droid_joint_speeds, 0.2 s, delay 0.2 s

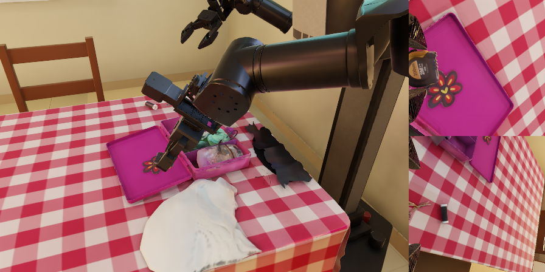R joints 32 -7 -61 -139 -2 43 77, 264 -452 202, 76 28 -58, 35 -94 0, 92. L joints -79 40 -97 -90 99 37 12, 522 40 86, 33 -48 -81, -64 -75 19, 50. Camera 675 650 546, -33 -78 -53, -92 40 0

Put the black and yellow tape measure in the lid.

[0.00, 0.00, 0.00, 0.00, 0.00, 0.00, 0.00, 0.00, -0.07, -0.42, -0.23, 0.69, -0.65, -0.12, -0.89, 0.62]
